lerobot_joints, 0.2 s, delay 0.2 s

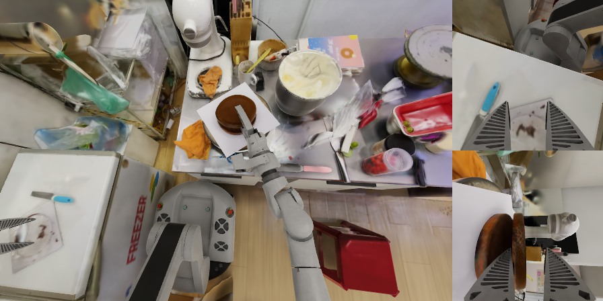R joints -87 -50 10 -104 -48 19 -15, 522 -295 189, 90 42 -12, 11 5 99, 64. L joints 158 29 -74 -139 -7 0 -62, 56 444 149, 8 -22 -97, -94 -34 0, 72. Camera 221 -314 731, 28 11 -95, 7 -99 -9
{"right_j1.pos": -87.2, "right_j2.pos": -50.0, "right_j3.pos": 10.3, "right_j4.pos": -103.8, "right_j5.pos": -48.1, "right_j6.pos": 19.3, "right_j7.pos": -15.0, "right_grip.pos": 53, "left_j1.pos": 157.6, "left_j2.pos": 28.5, "left_j3.pos": -74.4, "left_j4.pos": -138.7, "left_j5.pos": -7.0, "left_j6.pos": 0.0, "left_j7.pos": -61.7, "left_grip.pos": 60}

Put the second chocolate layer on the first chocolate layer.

{"right_j1.pos": -92.2, "right_j2.pos": -51.2, "right_j3.pos": 15.7, "right_j4.pos": -108.8, "right_j5.pos": -45.2, "right_j6.pos": 18.4, "right_j7.pos": -9.5, "right_grip.pos": 74, "left_j1.pos": 157.6, "left_j2.pos": 28.5, "left_j3.pos": -74.4, "left_j4.pos": -138.7, "left_j5.pos": -7.0, "left_j6.pos": 0.0, "left_j7.pos": -61.7, "left_grip.pos": 60}
